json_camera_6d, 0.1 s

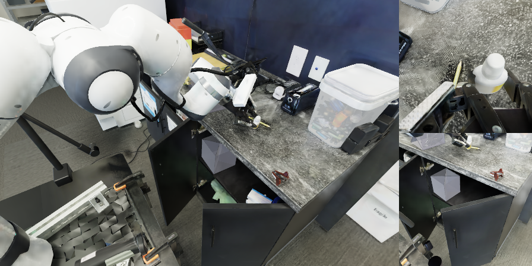R 229 -48 855, 74 53 42, -39 84 -37, 41. Camera 984, 0 -74 -67
{"arm": {"position": [0.229, -0.048, 0.855], "rotation": [0.552, -0.109, -0.827, -0.393, 0.841, -0.373], "gripper": 0.041}}

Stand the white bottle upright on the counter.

{"arm": {"position": [0.246, -0.051, 0.855], "rotation": [0.654, -0.491, -0.576, -0.105, 0.695, -0.711], "gripper": 0.001}}
